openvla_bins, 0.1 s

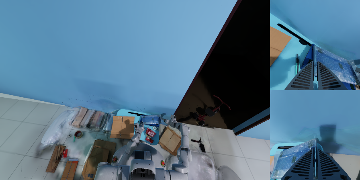R 355 381 1474, -48 -7 88, 81 34 47, 9. L 94 424 1428, 26 -25 93, 86 -39 -34, 10. Camera 1408, 2 -66 -75

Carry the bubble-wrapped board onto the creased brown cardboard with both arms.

128 128 127 128 128 128 0 128 127 127 128 128 128 0
